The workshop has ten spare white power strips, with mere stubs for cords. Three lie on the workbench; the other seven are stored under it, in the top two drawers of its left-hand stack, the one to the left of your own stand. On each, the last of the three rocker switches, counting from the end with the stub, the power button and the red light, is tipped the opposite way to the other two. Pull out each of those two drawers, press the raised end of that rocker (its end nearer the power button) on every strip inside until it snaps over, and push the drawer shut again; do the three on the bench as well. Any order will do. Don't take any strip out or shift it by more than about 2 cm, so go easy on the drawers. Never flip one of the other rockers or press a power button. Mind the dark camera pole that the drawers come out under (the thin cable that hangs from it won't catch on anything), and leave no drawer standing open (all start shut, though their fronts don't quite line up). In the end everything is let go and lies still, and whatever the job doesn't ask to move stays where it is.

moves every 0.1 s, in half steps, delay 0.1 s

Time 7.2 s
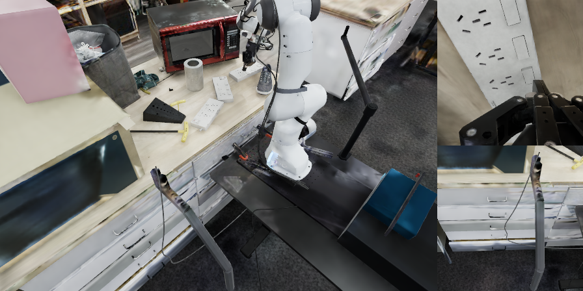C550 R540720576472595483534493406000e563598483

R501496496
R501496496
R501496496
R503496496
R501496496
R501496496
R501496496
R496502501
R489506505
R491510505
R491516505
R493526505
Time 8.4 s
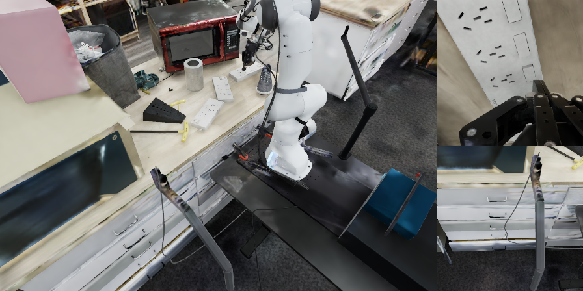C550 R540720576472594483533493406000e563598484

R495536505
R497542506
R499546508
R501546510
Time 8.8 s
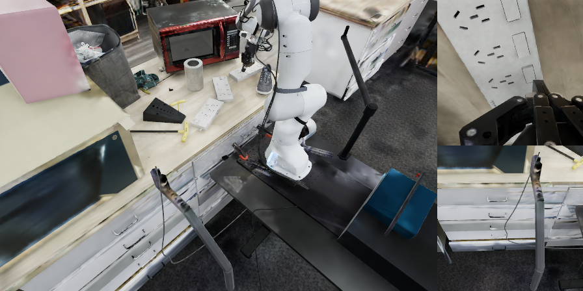C550 R539723575472594482533492406000e562599485

R500544512
R500542512
R500540514
R500538512
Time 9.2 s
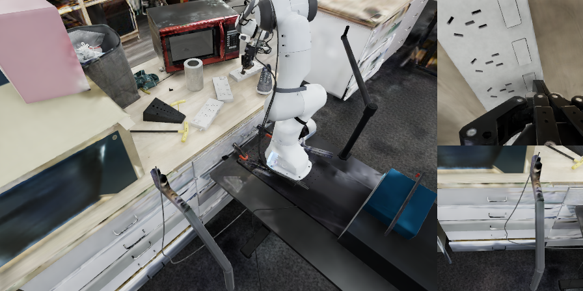C550 R539726575472594482532491406000e562600486

R502536512506498499500
R502538512
R503536510
R503516510
